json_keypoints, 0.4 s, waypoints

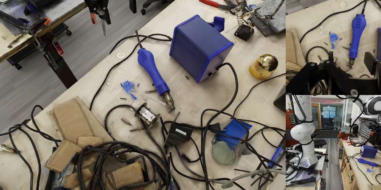R 563 -85 270, 0 3 -100, 34 94 3, 57. Camera 824 -305 555, -30 33 -89, 75 66 0
{"arm": {"points": [563.6, -88.3, 390.1, 550.5, -120.8, 269.0, 576.4, -48.4, 271.2]}}

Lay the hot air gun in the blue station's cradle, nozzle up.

{"arm": {"points": [676.2, -51.8, 261.2, 660.8, -87.3, 141.3, 691.8, -16.4, 141.2]}}
